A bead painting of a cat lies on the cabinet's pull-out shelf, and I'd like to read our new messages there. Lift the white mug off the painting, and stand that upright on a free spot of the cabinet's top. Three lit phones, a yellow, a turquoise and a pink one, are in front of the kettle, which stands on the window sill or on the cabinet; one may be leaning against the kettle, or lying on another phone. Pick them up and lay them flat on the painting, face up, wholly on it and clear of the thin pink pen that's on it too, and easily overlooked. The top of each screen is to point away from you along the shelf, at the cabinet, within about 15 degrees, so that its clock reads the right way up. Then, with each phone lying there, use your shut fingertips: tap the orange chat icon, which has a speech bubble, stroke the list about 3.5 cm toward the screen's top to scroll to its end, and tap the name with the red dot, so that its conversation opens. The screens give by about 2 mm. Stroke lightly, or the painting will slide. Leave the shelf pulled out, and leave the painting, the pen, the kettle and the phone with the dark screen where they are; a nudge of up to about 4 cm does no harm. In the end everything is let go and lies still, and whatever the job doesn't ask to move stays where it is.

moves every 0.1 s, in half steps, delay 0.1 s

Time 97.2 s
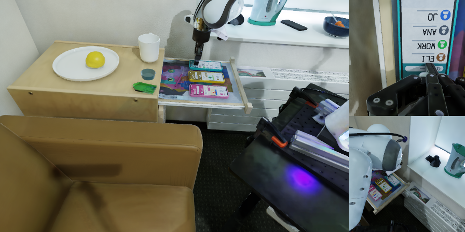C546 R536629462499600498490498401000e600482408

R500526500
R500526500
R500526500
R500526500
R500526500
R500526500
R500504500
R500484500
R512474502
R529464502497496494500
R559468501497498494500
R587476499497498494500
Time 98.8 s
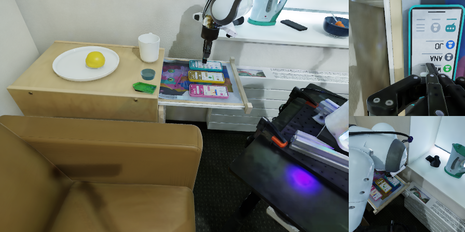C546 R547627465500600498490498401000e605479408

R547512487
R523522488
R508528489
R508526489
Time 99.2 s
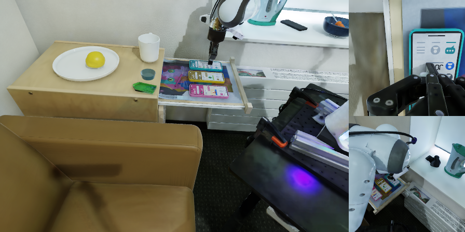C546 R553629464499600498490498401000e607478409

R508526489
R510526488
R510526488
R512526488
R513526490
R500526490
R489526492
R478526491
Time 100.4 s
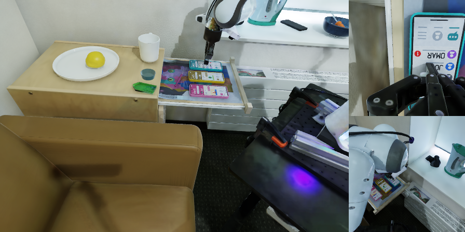C546 R547629465498600499492499400000e605480409

R467526495495502493500
R479508495495504493500
R487490496495504493500
R491474495495504495500
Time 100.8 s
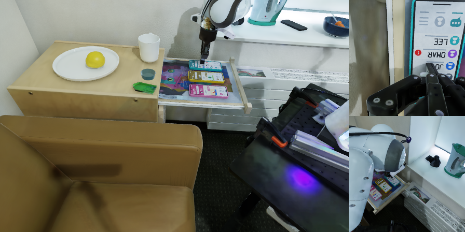C546 R543629465499600499493499400000e603481408

R495458495495504495500
R513456492495504495500
R528458488495504495500
R540464484495502495500
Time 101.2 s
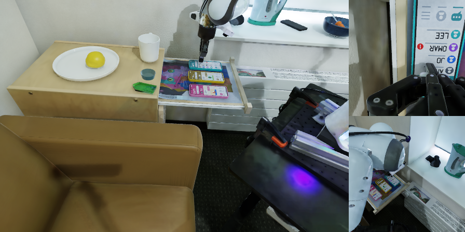C546 R542626466499600500492500400000e603480408

R539472478495502495500
R537478476495500497500
R533482477495500497500
R529484477
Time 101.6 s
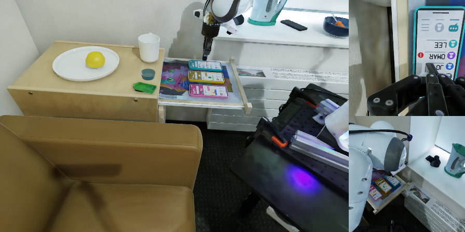C546 R546624466500600499491499400000e605478407

R529484479
R528484482
R528486484
R520484485
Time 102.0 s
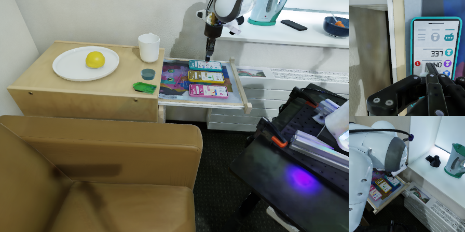C546 R549625465501600498490498401000e606477407

R514484486
R510484488
R506484489
R506484489
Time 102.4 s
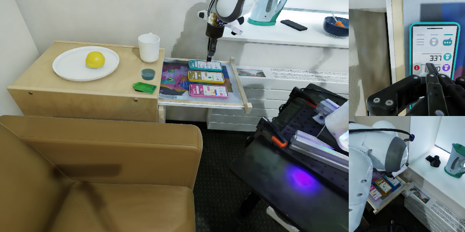C546 R551625465501600498490498401000e607476407

R507486491
R505488493
R503494495
hold
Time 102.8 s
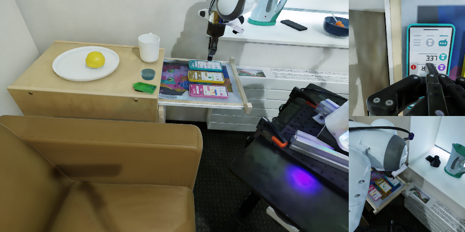C546 R551623463501600498491498400000e607474406

hold
R500504502
R501504504
R498504502
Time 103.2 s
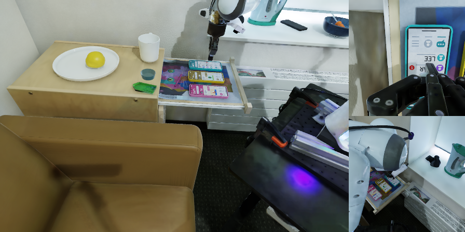C546 R552622463501600497491498400000e607473406

R496504503
R496502501
R496502501
R496502503
R498502502
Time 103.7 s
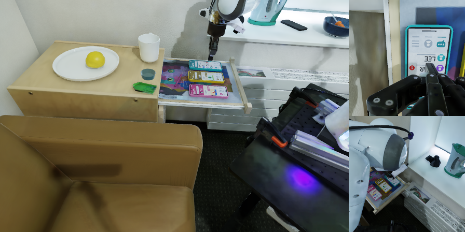C546 R552622463501600498491498400000e607474406

R499502504
R499502504
R481514505
R461526508
R462540506
R472550504
R488550504
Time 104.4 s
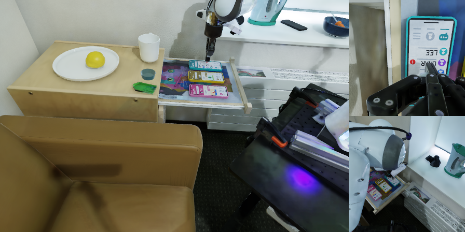C546 R548624463501600498493498400000e605476406

R499546506
R501538508
R499532508
R501530508
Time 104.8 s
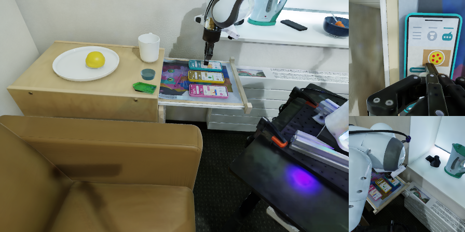C546 R548629463501600497493497400000e603479407

R501530508
R501530506
R501530506
R501530506
R501530506
R501530506
R501530506
R499508508
R497486509
R497472509
R497458505
R497434496
R500414486
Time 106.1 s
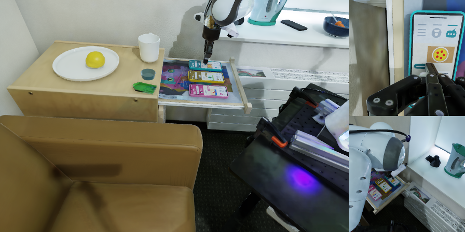C546 R547626465500600499492499400000e603478407

R501392465495502497540
R504378449495502497540
R509370440493502495540
R512368435495502495540
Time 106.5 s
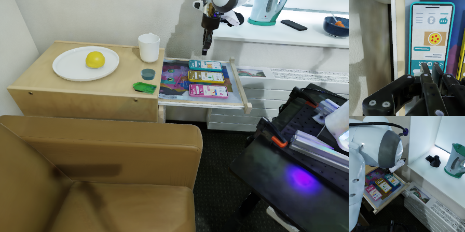C546 R543614464498600500492500400018e605470402

R518382445495502495540
R523400454495502495540
R527434465495502495540
R526464474495500495537
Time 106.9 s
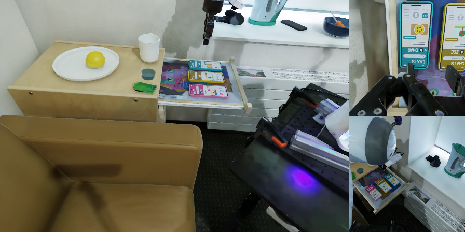C546 R542597459499600500491500400056e608460394

R525484476495500495527
R521494479493500495518
R517494481493500497508
R516492483495500497500
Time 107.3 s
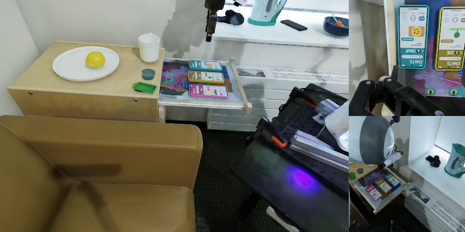C546 R543595458499600499491499400089e609457392

R512492488
R509492491
R505494495
R504496497
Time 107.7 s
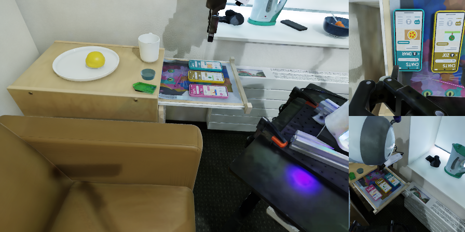C546 R545594456500600498491498400088e610457392

hold
hold
hold
R499502504
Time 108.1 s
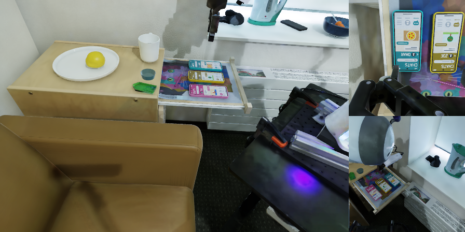C546 R545594456501600498491498400088e611456391

R499502504
R499502504
R499502504
R499502504
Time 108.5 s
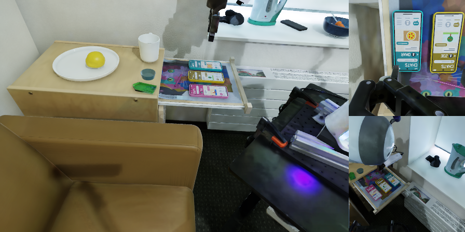C546 R545594456501600498491498400088e611456391

R499502504
R499502504
R499502504
R499502504
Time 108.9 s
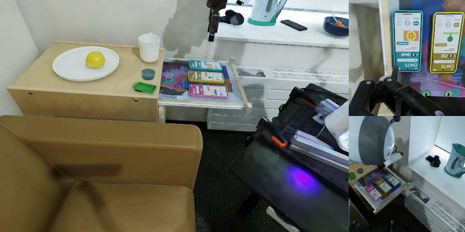C546 R545594456501600498491498400088e611456391

R499502504
R498502502
R498502502
R498502502
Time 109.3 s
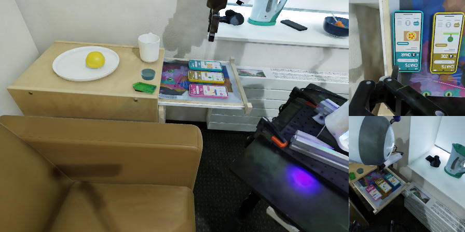C546 R545594456501600498491498400088e611456391

R498502502
R496502503
R498502502
done
